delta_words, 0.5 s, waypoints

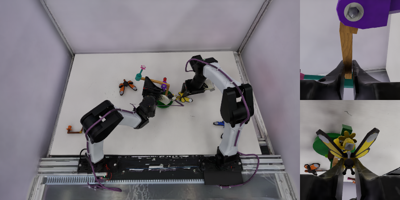R 160 872 506, -18 98 -3, 19 0 -98, 18. L -36 781 544, 15 2 99, -18 98 1, 12. Camera 968, -3 88 48, 100 3 0

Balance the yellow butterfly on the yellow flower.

R right 2 down 11 away 1 tipnear 1 cw 1 close 18 L right 0 close 12
